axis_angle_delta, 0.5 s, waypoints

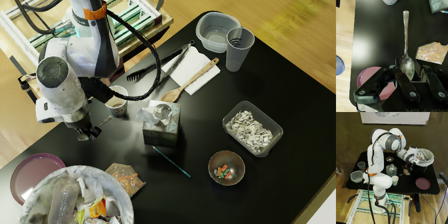R 369 -272 182, 0 2 -100, 96 29 0, 36. Camera 863 -366 1168, -35 30 -89, 64 77 0

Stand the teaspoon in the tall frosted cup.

position: 4.1 18.9 7.4; rotation: -0.74 -0.33 0.59 24.0; gripper: 0.0
